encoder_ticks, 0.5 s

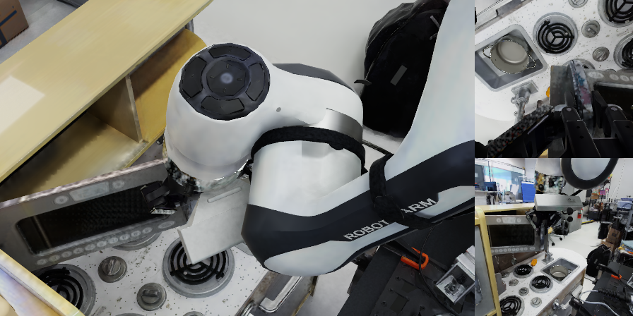R joints 52 8 -40 -137 -21 157 57, 556 95 348, 30 -16 -94, 44 90 -1, 19. Camera 245 409 997, 37 -49 -79, -80 -60 0
2634,2142,1596,487,1805,3838,2699,19

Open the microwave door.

2740,2088,1612,456,1692,3749,3005,0
